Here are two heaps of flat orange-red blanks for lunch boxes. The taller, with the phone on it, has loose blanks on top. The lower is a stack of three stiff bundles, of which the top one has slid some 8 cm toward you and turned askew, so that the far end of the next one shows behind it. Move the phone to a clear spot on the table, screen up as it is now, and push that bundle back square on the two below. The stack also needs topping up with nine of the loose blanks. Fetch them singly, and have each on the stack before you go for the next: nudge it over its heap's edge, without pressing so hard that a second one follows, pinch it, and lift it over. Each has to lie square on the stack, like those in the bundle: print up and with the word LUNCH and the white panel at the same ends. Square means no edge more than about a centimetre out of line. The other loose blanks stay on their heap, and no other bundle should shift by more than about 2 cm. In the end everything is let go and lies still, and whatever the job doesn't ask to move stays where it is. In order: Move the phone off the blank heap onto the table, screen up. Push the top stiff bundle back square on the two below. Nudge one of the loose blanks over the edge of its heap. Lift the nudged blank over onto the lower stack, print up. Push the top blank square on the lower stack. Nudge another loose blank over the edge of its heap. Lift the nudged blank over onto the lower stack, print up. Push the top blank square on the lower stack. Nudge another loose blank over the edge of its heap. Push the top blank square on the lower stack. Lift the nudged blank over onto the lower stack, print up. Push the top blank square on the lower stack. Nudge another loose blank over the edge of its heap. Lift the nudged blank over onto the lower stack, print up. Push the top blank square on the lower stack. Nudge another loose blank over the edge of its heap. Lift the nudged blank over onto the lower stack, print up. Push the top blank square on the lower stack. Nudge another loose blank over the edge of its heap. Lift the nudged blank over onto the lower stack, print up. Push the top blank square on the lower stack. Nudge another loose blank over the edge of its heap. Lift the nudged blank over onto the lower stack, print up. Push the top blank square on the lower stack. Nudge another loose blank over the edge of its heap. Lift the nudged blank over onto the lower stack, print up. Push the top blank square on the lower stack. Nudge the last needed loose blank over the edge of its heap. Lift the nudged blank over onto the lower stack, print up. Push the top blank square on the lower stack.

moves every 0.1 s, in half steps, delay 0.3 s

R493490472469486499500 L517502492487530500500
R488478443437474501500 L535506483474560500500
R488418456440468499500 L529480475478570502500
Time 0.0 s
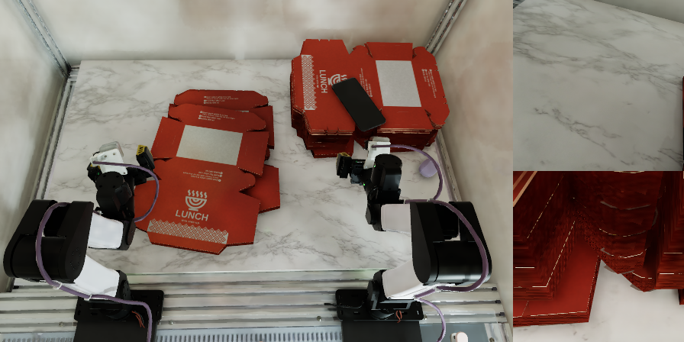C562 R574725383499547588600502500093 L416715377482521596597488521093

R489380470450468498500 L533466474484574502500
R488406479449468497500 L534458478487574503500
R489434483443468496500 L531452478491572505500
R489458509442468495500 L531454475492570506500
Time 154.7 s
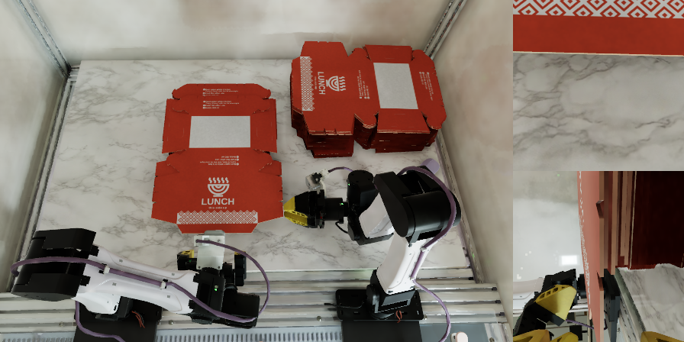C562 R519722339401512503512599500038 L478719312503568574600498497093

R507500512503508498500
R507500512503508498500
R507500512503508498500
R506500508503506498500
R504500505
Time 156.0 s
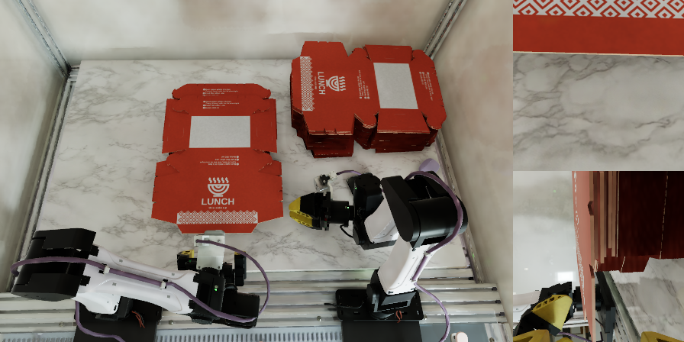C562 R521723340401514510514599500038 L478719312503568574600498497093

hold
hold
R518510519490524487507 L505518509483504498500
R535520541479546473507 L509534518465508497500
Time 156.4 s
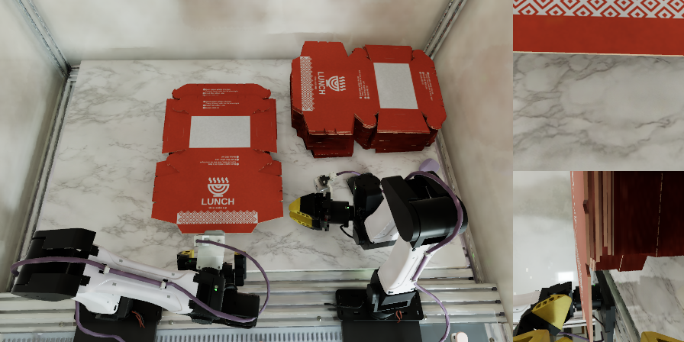C562 R521723340401514509514599499038 L478719312503568574600498497093

R546516552480560468511 L511538527458508495500
R552516556478564466508 L518532526458510492500
R549516553475562469511 L521528524465512494500
R546510555475562471508 L518526526469510494500
R546504555475562474511 L515516529481508495500
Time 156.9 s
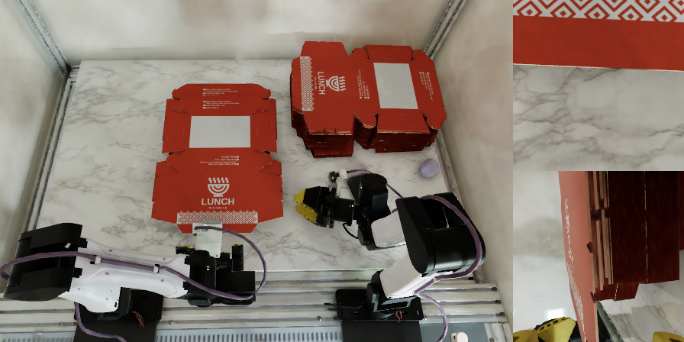C562 R526721346407523528523597494049 L476723317502577564600498499093

R547498560476564476508 L514508530489506496500
R547488562477564480511 L515502526496506495500
R549484566478566482507 L515500526498506494500
R549490568476566483508 L514500524499504496500
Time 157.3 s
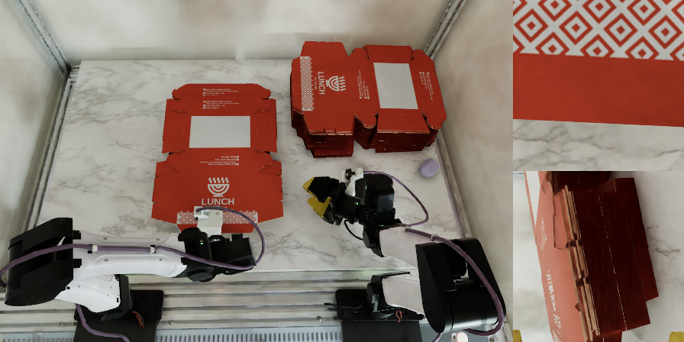C562 R533721353423538552532592480063 L476727322502585553600498500093

R544496569474566483505 L513500526
R541496572475566484507 L513500526
R539496571474566487505 L514500527
R539498569474566487507 L519498524500504497500
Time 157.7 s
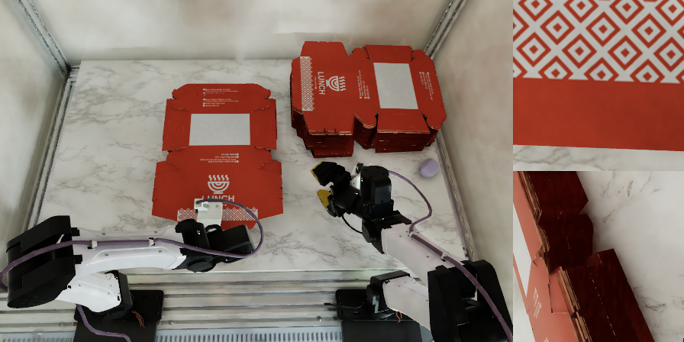C562 R540719361445551566533586461075 L475727326502585552600498499093

R539496566474566490505 L523494520502506499500
R536492566475566491507 L524494514500506497500
R535492564475566494505 L526492513502504496500
R528490565478560495507 L527490512502502493500
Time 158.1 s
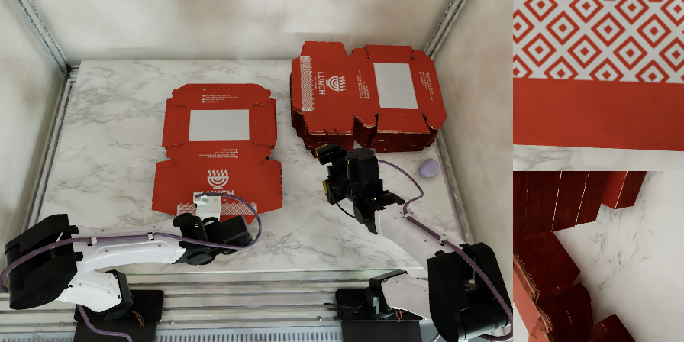C562 R545719370469564571526577442083 L474727329501585552600500499093

R524490565480554498505 L527490512501502492500
R521492565489538499500 L527490512503500490500
R517494563494524499500 L527490512503500490500
R514498550499516498500 L525490509502500493500
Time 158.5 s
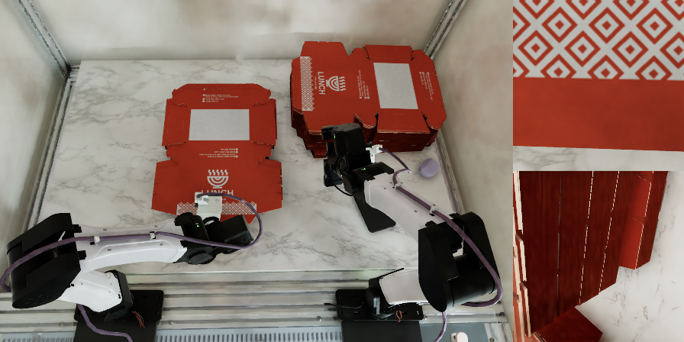C562 R549717381491572568511569428091 L474727329500586552600502497093

R516498546500512500500 L517494505
R512496534502510499500 L507498502
R507496525502508499500
R502496519502506499500
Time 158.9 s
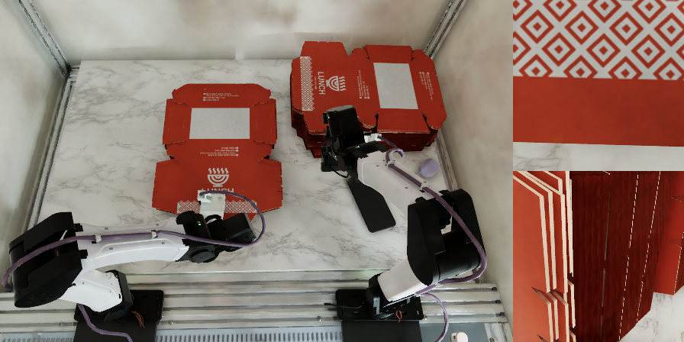C562 R550716389497575566504566425092 L477726331502585553600499497093

R501498517502506499500
R501496517502506499500
R501496517503506500500
R501496514503506500500
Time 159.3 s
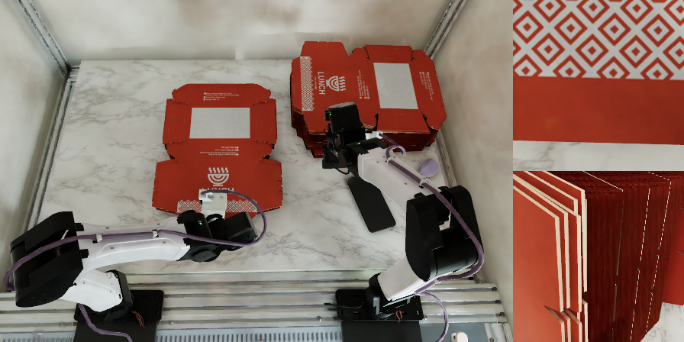C562 R551716390498575566503566425092 L478726331503585553600498497093

R502498509
R501498507
R499498506
R498498504
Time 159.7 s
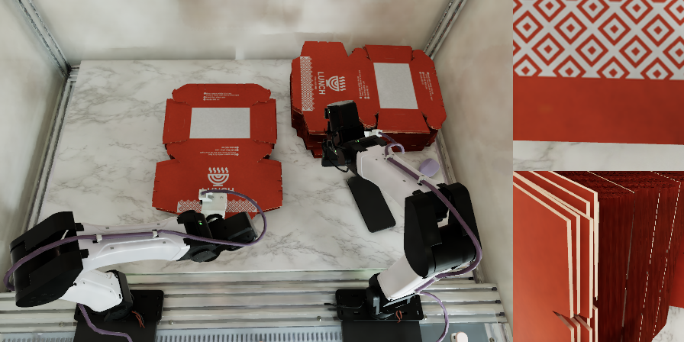C562 R551716392500575566502566425092 L478726331503585553600498497093

R497498502
R497496502
R497498502
R497498502
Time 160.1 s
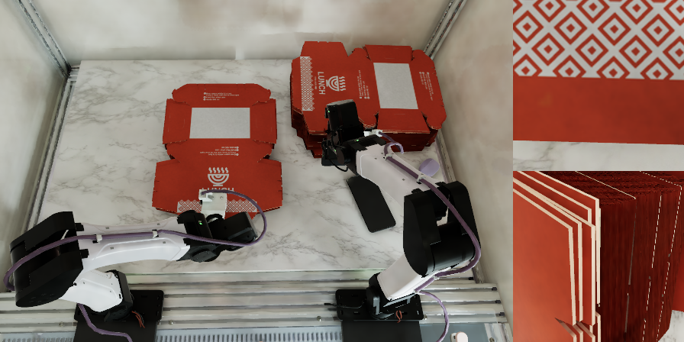C562 R552716392501575567501566425092 L478726331503585553600498497093

R497498502
R497498502
R497498502
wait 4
R497502512501498502500 L503498508500500497500
R494502525504498502500 L508494514
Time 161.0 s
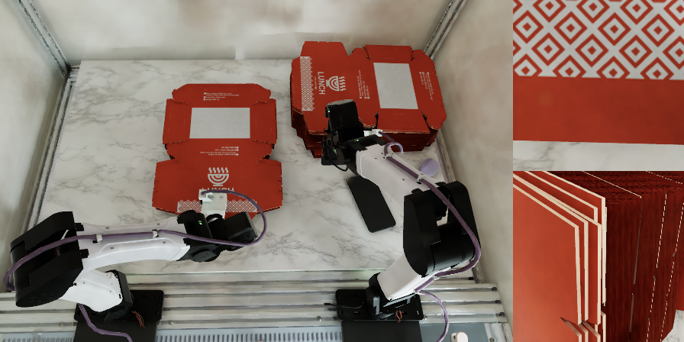C562 R552715393501574567501567426092 L478726331503585553600498497093

R493506533 L509492518
R496508534 L510492520
R500520516 L515490519
R504532499498498501500 L518488519502500493500
R504524482 L518486516504498492500
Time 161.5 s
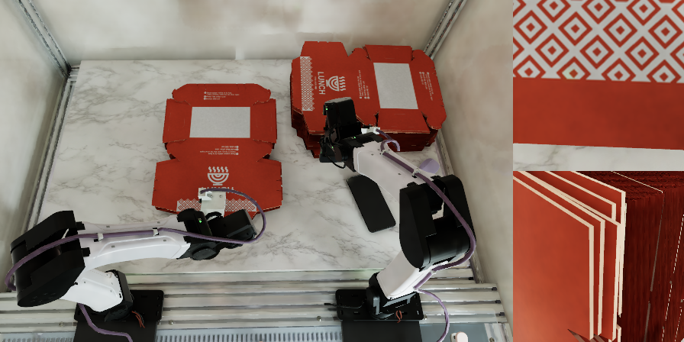C562 R551717396500574568501568426092 L477727332502586552600499498093

R502522468497498500500 L518486514504498492500
R500524452 L516486510505498493500
R498516443499498498500 L514486512505496493500
R500500439 L505484491506494495500
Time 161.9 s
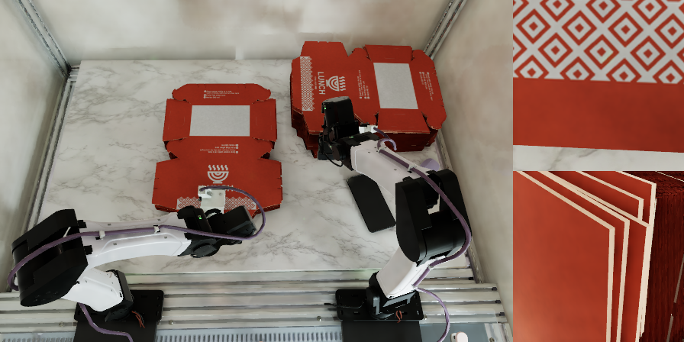C562 R550718398500572569500569428092 L476727333501586551600500498093

R501500433 L496482470509494498500
R505502432499500498500 L488474456519492498500
R506504434 L479466451528490501500
R508508430493502498500 L472452448540486499500
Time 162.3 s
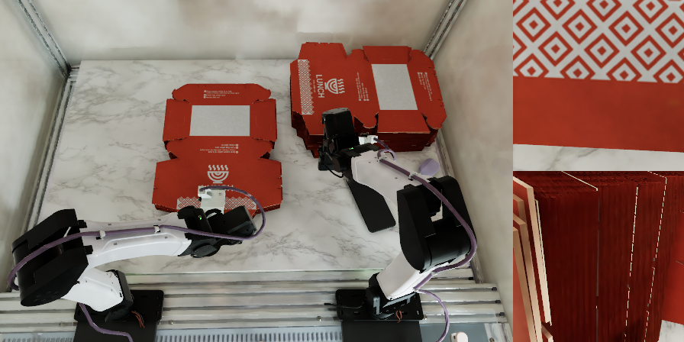C562 R550721391500573568501568427093 L477727332501586551600499499093

R510514426489502496500 L472444448547484498500
R506478447496500498500 L486452440544492498500
R503442465504500499500 L498460436539498497500
R497430487528498506500 L500468464529496498500
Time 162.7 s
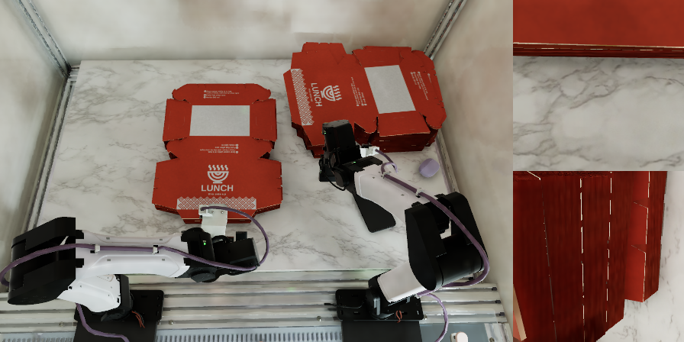C562 R550721384500573569502569427093 L478724322503580560600499497093

R491432502549498510500 L495472494520492497500
R484446505558496513500 L487474516516488498500
R479454506558494513500 L490476516513492500500
R473452514562492514500 L493478513511494501500
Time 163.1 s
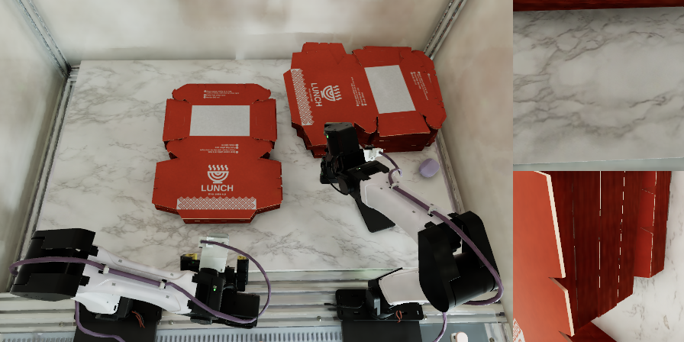C562 R549713381498567574500574433093 L480722310506572569600499492093

R472446519566492516500 L494478512511496501500
R477450516566490516487 L496484511508498501500
R479456512565490518487 L493490508507500502500
R478458507560488519479 L497494505
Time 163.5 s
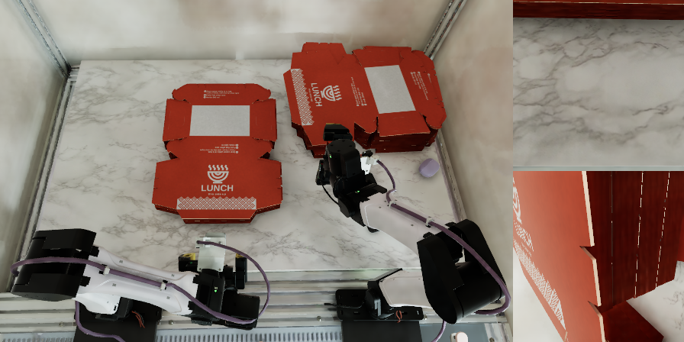C562 R546711382493547588496588453093 L479720311505570572600498496093

R475454504558486518486
R476482501541486511479
R480510498524488504485
R484508492513490500492
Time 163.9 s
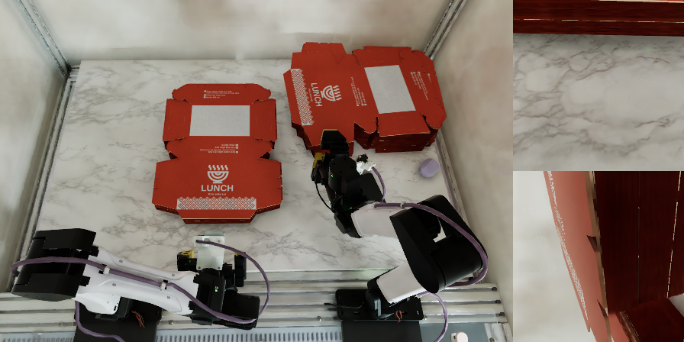C562 R544712384488525596491596474070 L478718312503567574600499496093

R489494489510490500500
R489482486510490500500
R489488486507490499500
R490496485503490498500
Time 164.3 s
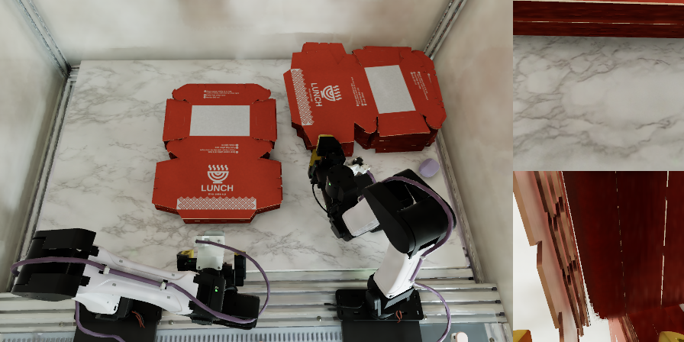C562 R543715386487516598489598482053 L478718312503567574600499497093

R490502485502490496500
R492502486502492496500
R494498492502494499500
R495496497
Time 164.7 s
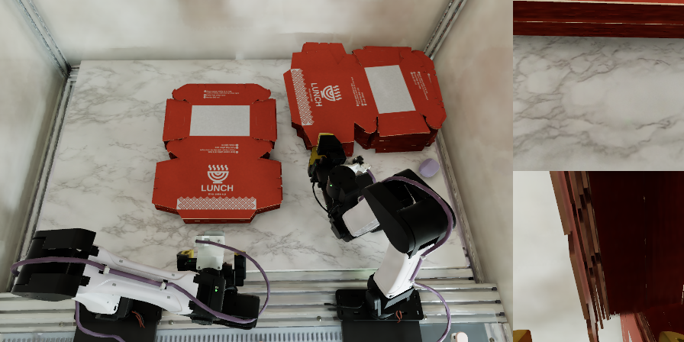C562 R542713386486513598488598485053 L478718312503567574600499497093

hold
hold
hold
hold
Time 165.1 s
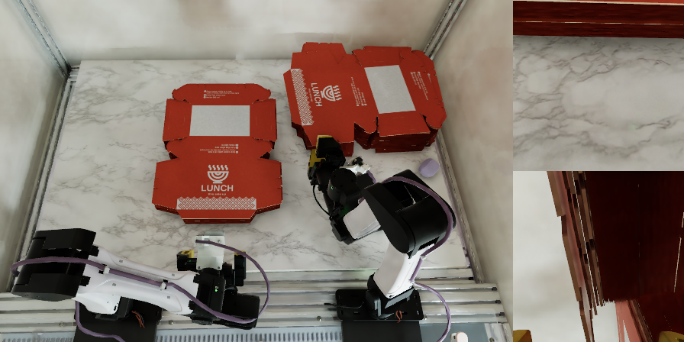C562 R541713385483513598490598486053 L478718312503567574600499497093

R505484519511506481494
R508470537521510465494
R506470536520510474464
R506476531516510488467
R510486515510510497469
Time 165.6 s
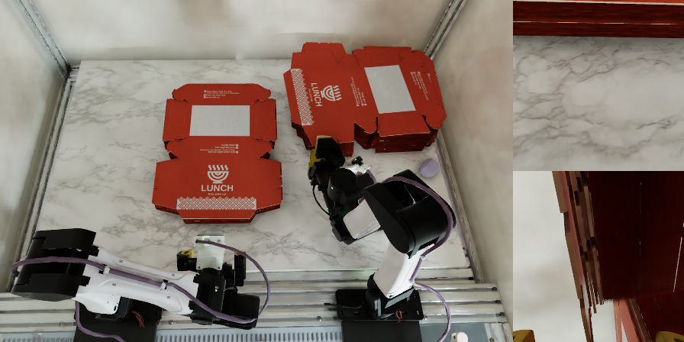C562 R541713385482512598494599487049 L478718312503567574600499496093

R511488511510508500485
R510480510510508500500
R510472510507508499500
R502450509511502501500
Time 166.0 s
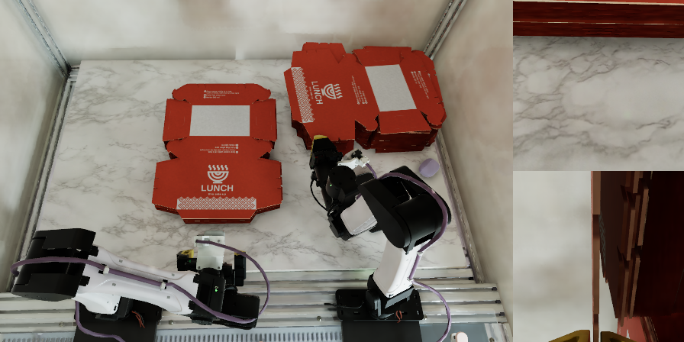C562 R541710388484506598501600494002 L478718312503567574600499496093

R495426507517498502500
R485440484510478500500
R475468461500460497500
R466492438493448495500
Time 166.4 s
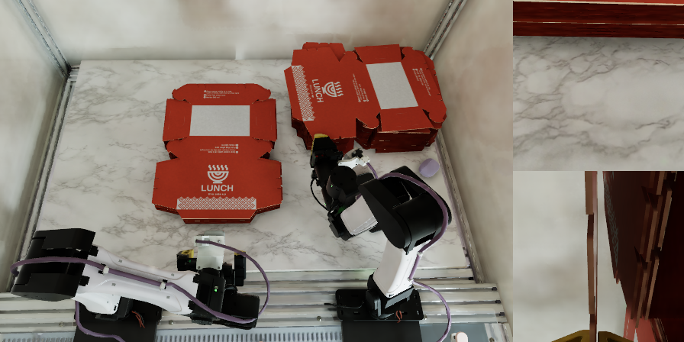C562 R541707388484503599501600498001 L478718312503567574600499496093

R466504428489446493500
R460502427493444495500
R457498427498442497500
R460500430500442497500
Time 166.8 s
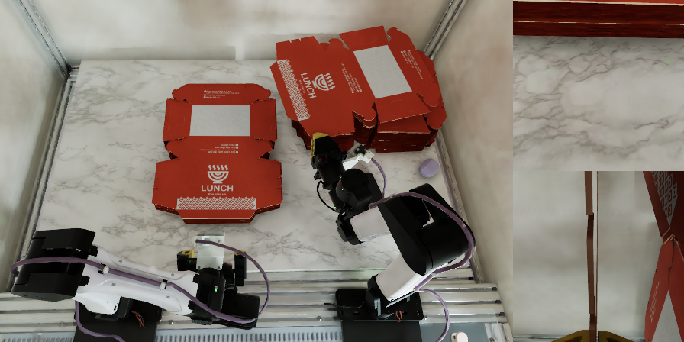C562 R537699381467498594500600502001 L478718312504567574600499496093

R460502430500442497500
R461502434502444499500
R462504436502444499500
R465504443502444499500
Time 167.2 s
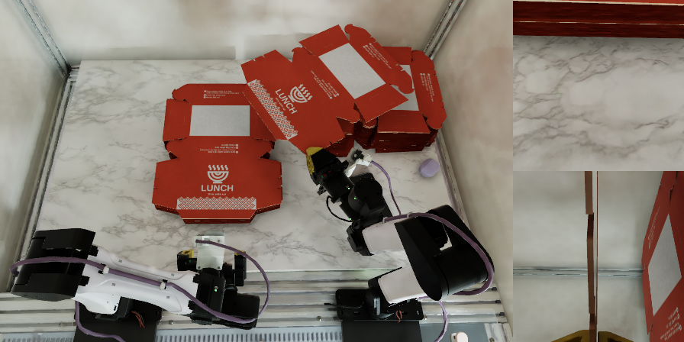C562 R531698370442499581500600502001 L478718312504567574600499496093

R468498449504444499500
R468496459504444499500
R468492466507444499500
R468490469508444501500
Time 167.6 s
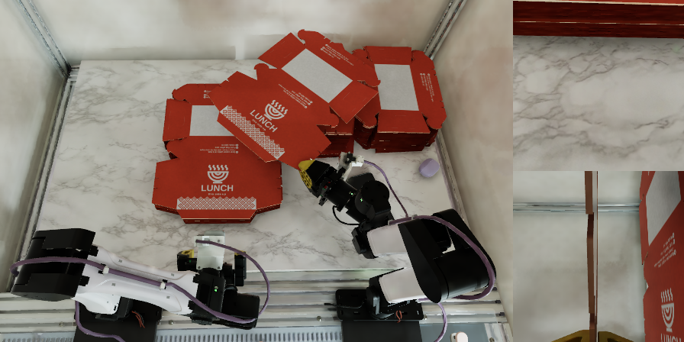C562 R526700360422500563501600501001 L478718312504567574600499496093

R470494465510446500500
R467502452507444499500
R465508446504444499500
R465514446503444498500
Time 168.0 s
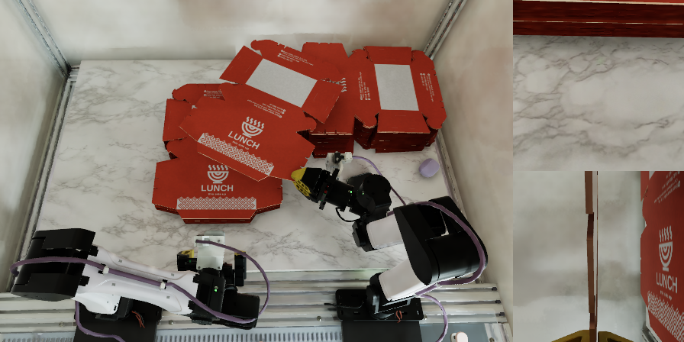C562 R521701354408500539501600501001 L478718312504567574600499496093

R469518448502446496500
R471518457506454495500
R476520466508462497500
R485552481498476494500
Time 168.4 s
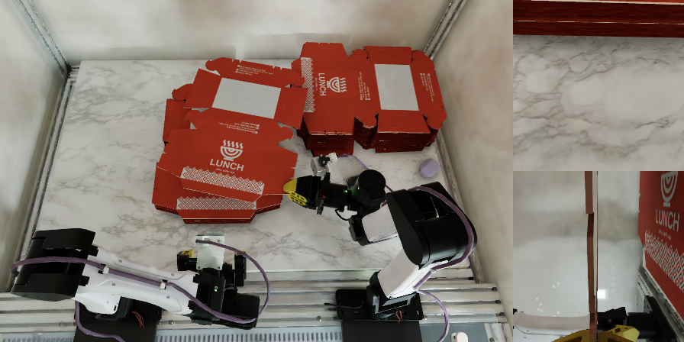C562 R516704345401501514501600501001 L478718312504567574600499496093

R494580489488488491500
R499566498489496493500
R500534500
R500508500
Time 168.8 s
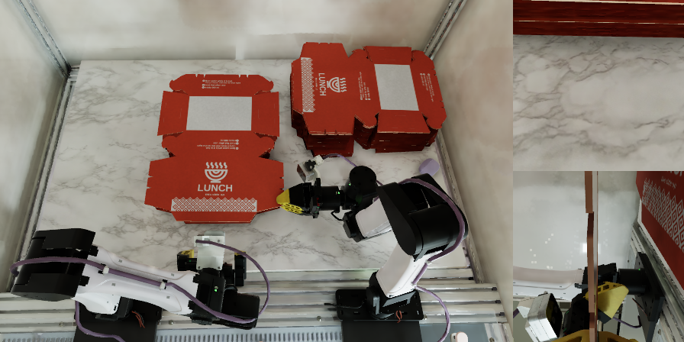C562 R512708339400503496502600504001 L478718312504567574600499496093

R498504501
R500506500
R500506500
R500506500
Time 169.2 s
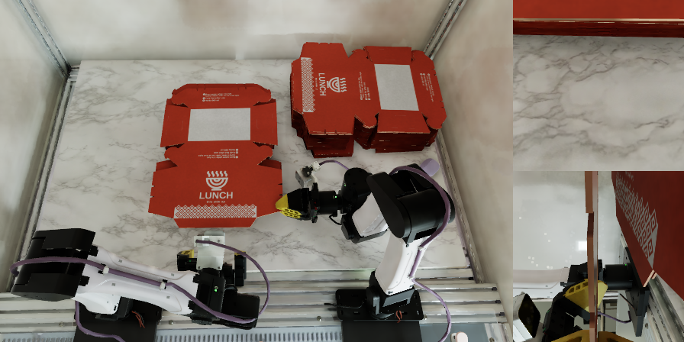C562 R512713339400504495504600501001 L478718312504567574600499496093

R500506500
R500504500
hold
hold
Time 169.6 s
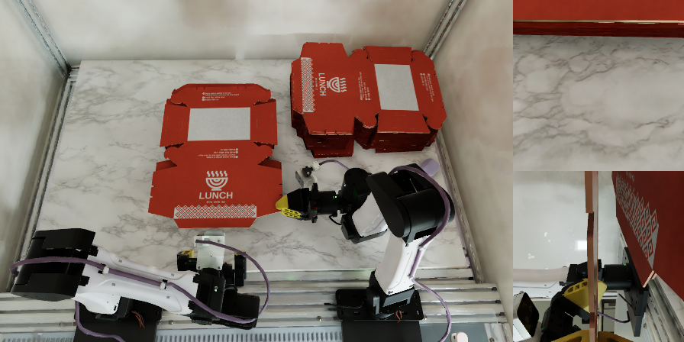C562 R512714339400504495504600502001 L478718312504567574600499496093

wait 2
R499512506499502498500
R498524507499502496500
R499532508502502496514
R499534511505502496509
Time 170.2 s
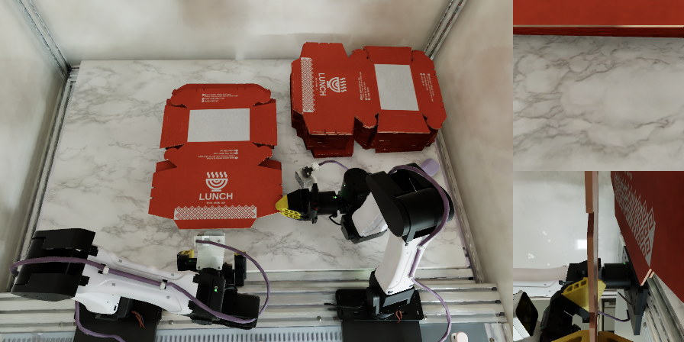C562 R512714339400505494505600501001 L478718312504567574600499496093

R499538511499504493517
R499540508495504491510
R500524510497506490524
R500514513500506490518
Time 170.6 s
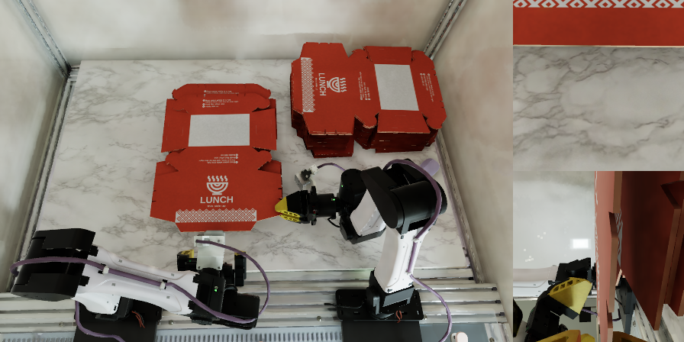C562 R512719339400506494506600501013 L478718312504567574600499496093

R523510510499518488509
R549504510499530488500
R557500501498530491500
R556502499495528494500
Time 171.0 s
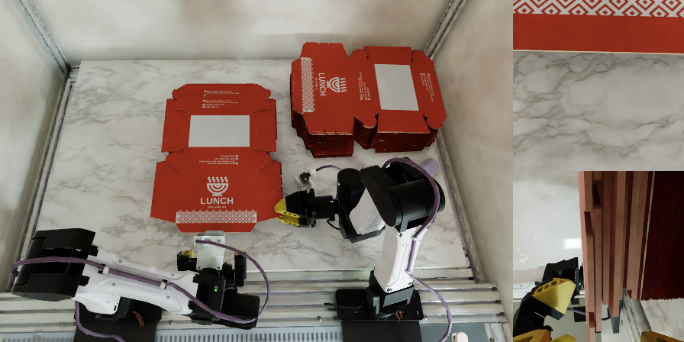C562 R512723339401510494510600501037 L478718312504567574600499496093

R533502500496518495500
R518502501498512497500
R510502503498508497500
R508502504498508497500
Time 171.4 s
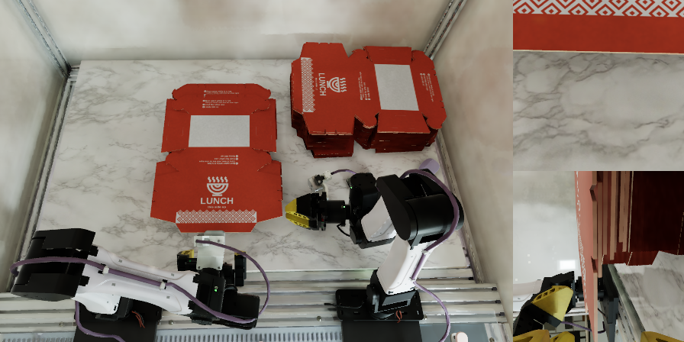C562 R519722338401512505513599501037 L478718312504567574600499496093

R509502505498508497500
R509502505498508497500
R507500505498506497500
R504502502
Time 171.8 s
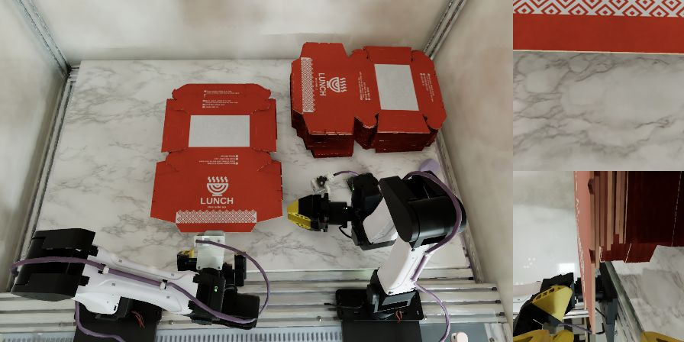C562 R520722338401513506513599501038 L478718312504567574600499496093

hold
hold
hold
hold
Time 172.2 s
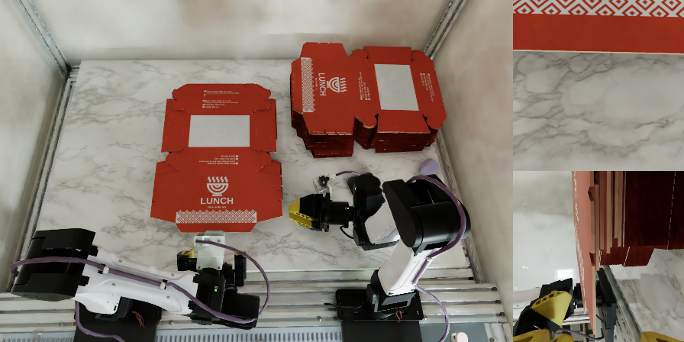C562 R521722339401514509514599500038 L478718312504567574600499496093

hold
hold
R516510520490524487508 L503518508482504499500
R535522541480548475508 L508536517465508497500
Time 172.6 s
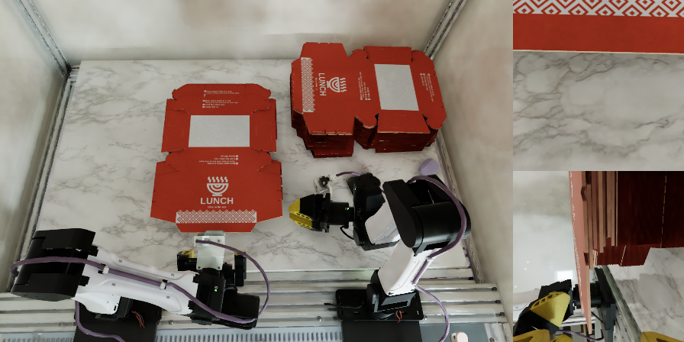C562 R521723339401515509515599499038 L478718312504567574600499496093

R548518551478560469511 L508542527458508495500
R553516558477564467507 L511540524459512497500
R549510558476562470511 L516536523465514497500
R547504560476562473508 L514532524470512498500
R547500560476562476511 L511522527480510498500
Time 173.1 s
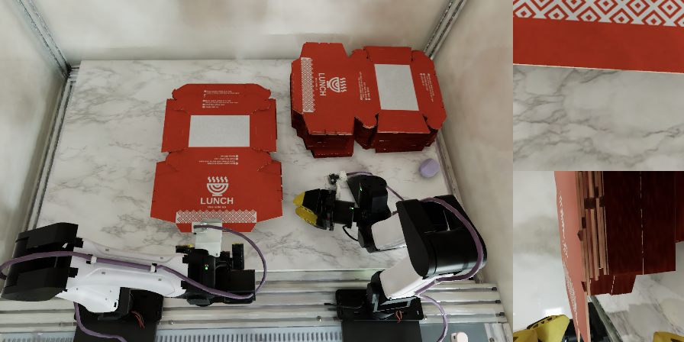C562 R526722344407524528523597494050 L477722317503577564600496500093

R547494562477564477507 L511514527489508499500
R545486564478564479510 L511510524494508499500
R548484564480564480507 L513508523497506500500
R547490570476566483509 L515508522
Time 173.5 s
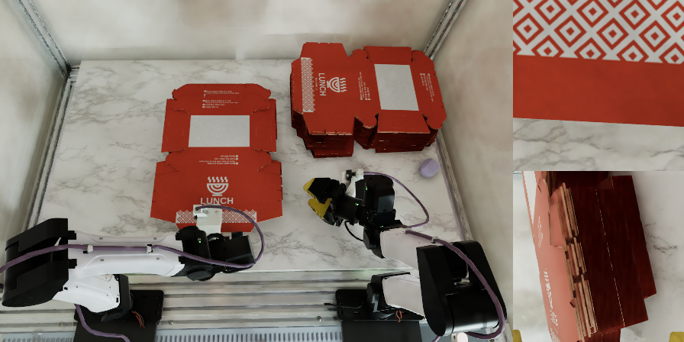C562 R534721352424539552533592479063 L476725323503585553600497500093

R547496572475566484506 L516508523
R541496572476566486507 L517506525
R540496573474566487505 L521504527502504499500
R537494570476566489507 L522502521
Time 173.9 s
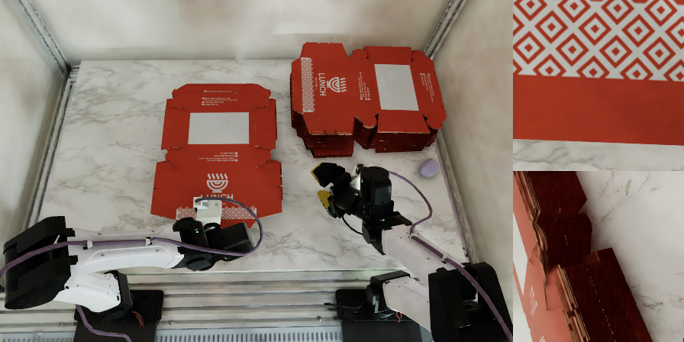C562 R540719360445551566534586462075 L476725326503585552600497500093

R537490570475566491505 L524498517502506499500
R538492567475566491507 L524496514
R535494564475566494505 L524496511
R529492566479560496506 L525498509
